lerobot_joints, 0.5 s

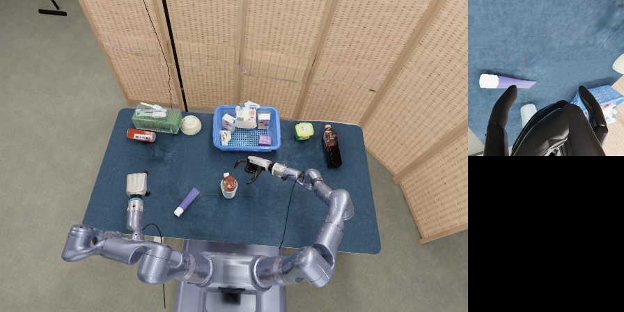R joints 56 -86 25 -56 32 -38 -80, 424 -19 163, -61 78 -11, 79 62 1, 89, tips -37 79 129, -49 152 135, -46 76 90, -56 72 72, -63 75 51. L joints -13 -67 -9 -114 57 79 35, 360 408 156, 36 -41 -83, 93 18 32, 73, tips 28 83 126, 46 142 137, 39 78 82, 46 79 64, 56 80 46. Camera -110 17 1359, 47 1 -88, 4 -100 2
{"right_j1.pos": 56.0, "right_j2.pos": -86.1, "right_j3.pos": 25.3, "right_j4.pos": -55.8, "right_j5.pos": 31.6, "right_j6.pos": -38.4, "right_j7.pos": -79.6, "right_grip.pos": 92, "right_thumb_x.pos": -37.4, "right_thumb_y.pos": 79.0, "right_thumb_z.pos": 129.5, "right_index_x.pos": -48.9, "right_index_y.pos": 151.8, "right_index_z.pos": 135.0, "right_middle_x.pos": -45.7, "right_middle_y.pos": 75.7, "right_middle_z.pos": 89.7, "right_ring_x.pos": -56.1, "right_ring_y.pos": 72.5, "right_ring_z.pos": 72.2, "right_little_x.pos": -63.5, "right_little_y.pos": 74.8, "right_little_z.pos": 50.6, "left_j1.pos": -13.3, "left_j2.pos": -66.7, "left_j3.pos": -9.4, "left_j4.pos": -114.4, "left_j5.pos": 56.8, "left_j6.pos": 79.4, "left_j7.pos": 34.5, "left_grip.pos": 76, "left_thumb_x.pos": 28.0, "left_thumb_y.pos": 83.0, "left_thumb_z.pos": 126.1, "left_index_x.pos": 45.8, "left_index_y.pos": 142.3, "left_index_z.pos": 137.1, "left_middle_x.pos": 38.6, "left_middle_y.pos": 78.1, "left_middle_z.pos": 82.4, "left_ring_x.pos": 46.4, "left_ring_y.pos": 78.5, "left_ring_z.pos": 63.8, "left_little_x.pos": 56.3, "left_little_y.pos": 80.2, "left_little_z.pos": 46.1}

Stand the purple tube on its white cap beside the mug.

{"right_j1.pos": 54.1, "right_j2.pos": -79.1, "right_j3.pos": 22.7, "right_j4.pos": -53.1, "right_j5.pos": 30.1, "right_j6.pos": -47.6, "right_j7.pos": -74.6, "right_grip.pos": 99, "right_thumb_x.pos": -37.3, "right_thumb_y.pos": 79.3, "right_thumb_z.pos": 129.3, "right_index_x.pos": -49.0, "right_index_y.pos": 151.4, "right_index_z.pos": 135.1, "right_middle_x.pos": -45.7, "right_middle_y.pos": 75.7, "right_middle_z.pos": 89.7, "right_ring_x.pos": -56.1, "right_ring_y.pos": 72.5, "right_ring_z.pos": 72.2, "right_little_x.pos": -63.4, "right_little_y.pos": 74.8, "right_little_z.pos": 50.5, "left_j1.pos": -31.3, "left_j2.pos": -80.4, "left_j3.pos": -24.5, "left_j4.pos": -122.1, "left_j5.pos": 16.6, "left_j6.pos": 96.0, "left_j7.pos": 62.7, "left_grip.pos": 75, "left_thumb_x.pos": 28.0, "left_thumb_y.pos": 83.0, "left_thumb_z.pos": 126.1, "left_index_x.pos": 45.8, "left_index_y.pos": 142.3, "left_index_z.pos": 137.1, "left_middle_x.pos": 38.5, "left_middle_y.pos": 78.1, "left_middle_z.pos": 82.4, "left_ring_x.pos": 46.4, "left_ring_y.pos": 78.5, "left_ring_z.pos": 63.8, "left_little_x.pos": 56.3, "left_little_y.pos": 80.2, "left_little_z.pos": 46.1}
